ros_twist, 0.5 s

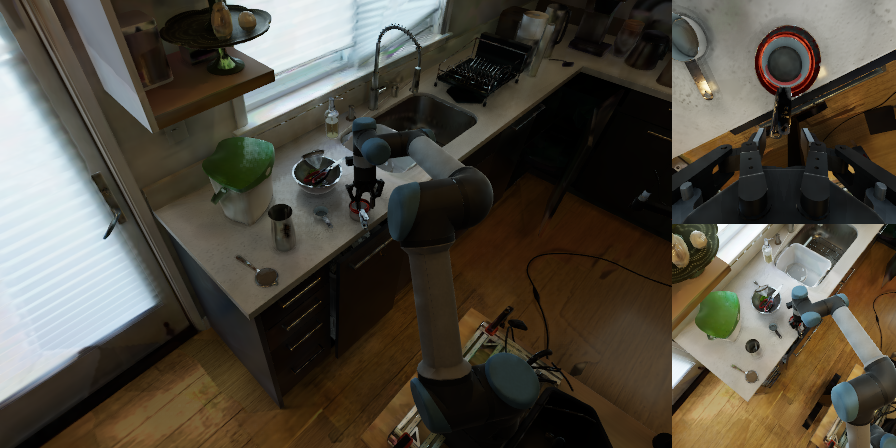R 669 -258 114, -22 14 -97, -48 -88 -2, 40. Camera 15 514 1079, 50 -48 -73, -69 -72 0

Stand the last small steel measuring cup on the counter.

twist: {linear: {x: -0.011, y: 0.005, z: -0.050}, angular: {x: 0.00, y: 0.00, z: 0.00}}
gripper: {position: 0.031}
